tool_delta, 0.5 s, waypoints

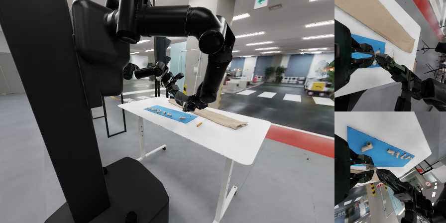R 130 280 884, -18 42 89, 40 -80 46, 15. L 109 263 905, 43 77 -48, -62 -13 -77, 7. Camera 361, 0 33 94, 100 0 0

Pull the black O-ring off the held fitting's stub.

R501500500500500500485 L500500490500500500498
